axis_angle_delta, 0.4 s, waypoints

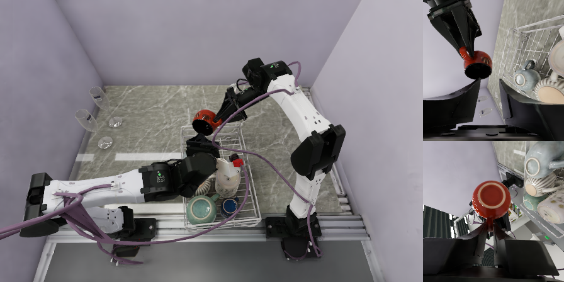R 274 -21 327, -27 87 -42, -33 -49 -80, 13. L 213 23 291, 86 -40 -33, -43 -19 -88, 47. Camera -119 10 854, 51 -2 -86, -1 -100 1

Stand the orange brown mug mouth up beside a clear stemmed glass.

right gripper: 0.0
left position: 4.7 -0.8 -2.2; rotation: -0.72 0.68 0.13 4.3; gripper: 4.7
